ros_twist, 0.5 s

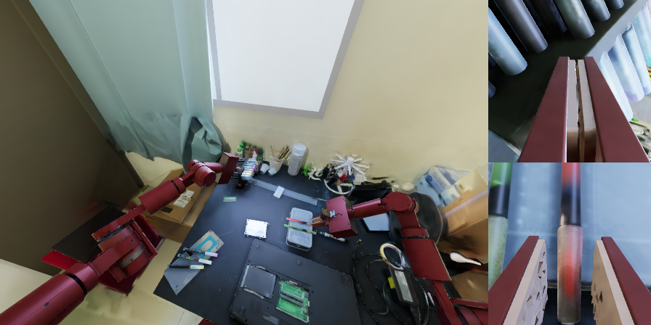R 461 -296 76, 17 61 -78, 96 -27 0, 15. L 720 34 137, 59 -55 -59, 43 -40 81, 0. Base. Camera 128 0 707, 75 1 -66, 1 -100 0

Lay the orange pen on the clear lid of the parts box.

right_twist: {linear: {x: -0.002, y: 0.002, z: 0.025}, angular: {x: -0.01, y: 0.00, z: 0.01}}
right_gripper: {position: 0.021}
left_twist: {linear: {x: -0.005, y: 0.003, z: 0.017}, angular: {x: 0.01, y: 0.02, z: 0.00}}
left_gripper: {position: 0.000}
cmd_vel: {linear: {x: 0.000, y: 0.000}, angular: {z: 0.000}}
